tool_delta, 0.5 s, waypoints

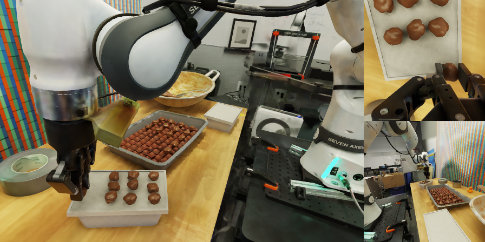R -171 315 308, -2 100 0, -1 0 -100, 23. Camera 414, 4 43 90, 100 -9 0

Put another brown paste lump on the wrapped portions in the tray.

R506499491500502500499
